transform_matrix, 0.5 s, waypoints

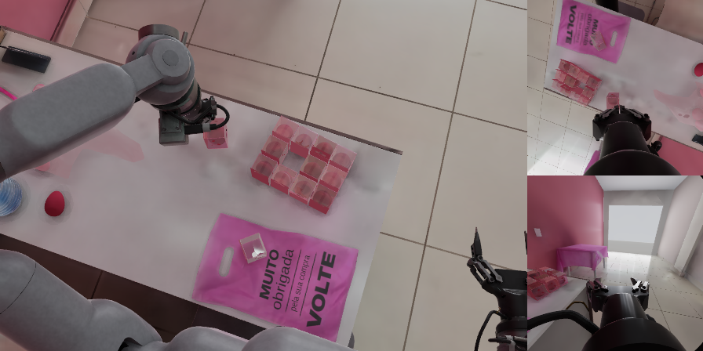R 420 -332 147, 94 23 -27, 25 -97 2, 88. L 438 267 159, 14 -4 -99, -37 93 -9, 2. Camera 104 26 1110, 28 9 -96, 32 -95 0
right matrix: 0.253 0.245 0.936 0.420 0.088 -0.969 0.230 -0.332 0.963 0.024 -0.267 0.147; gripper: 0.088
left matrix: -0.920 -0.366 0.141 0.438 -0.375 0.926 -0.042 0.267 -0.115 -0.091 -0.989 0.159; gripper: 0.002

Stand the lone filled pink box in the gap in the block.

left matrix: -0.745 -0.649 0.151 0.440 -0.656 0.754 0.003 0.220 -0.116 -0.097 -0.988 0.186; gripper: 0.001
